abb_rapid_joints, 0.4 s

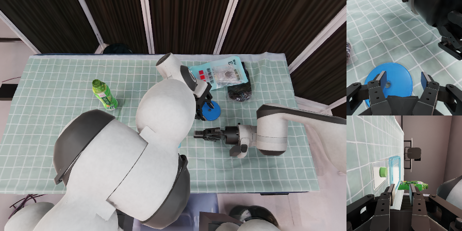R joints -66 46 49 -140 50 121 69, 390 -100 92, -4 99 -11, -1 11 99, 26. L joints -52 42 30 -105 -75 115 96, 510 -142 56, -25 -63 -74, -89 44 -7, 60. Camera 170 -2 831, 37 2 -93, 9 -100 2
T_ROB_R: MoveAbsJ [-66.1,46.5,48.5,-139.9,50.0,120.6,69.1], vmax, fine, tool0;
T_ROB_R: g_MoveTo 25.9;
T_ROB_L: MoveAbsJ [-51.9,41.6,29.8,-104.6,-75.4,115.4,96.2], vmax, fine, tool0;
T_ROB_L: g_MoveTo 59.9;

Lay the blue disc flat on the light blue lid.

T_ROB_R: g_MoveTo 26.0;
T_ROB_L: MoveAbsJ [-50.5,45.4,28.4,-101.3,-76.6,115.9,96.7], vmax, fine, tool0;
T_ROB_L: g_MoveTo 59.8;
